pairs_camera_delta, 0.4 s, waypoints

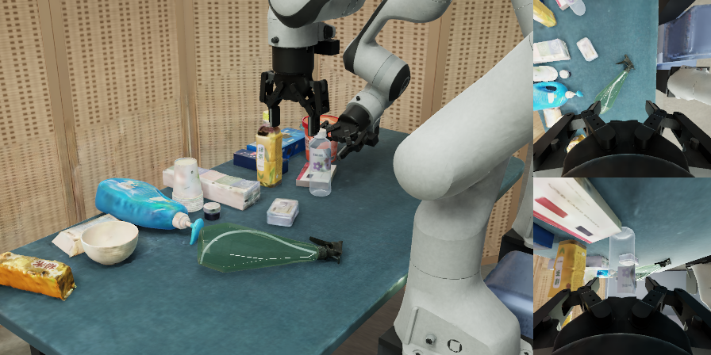R 150 -65 1578, -62 65 -44, 72 26 -64, 85. L 50 -93 1151, 2 93 38, 74 24 -63, 85. Camera 654, 0 -92 -38

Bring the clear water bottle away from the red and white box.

R: position x=-13 y=+24 z=-1 rotation rx=+1.5 ry=+0.7 rz=-0.4
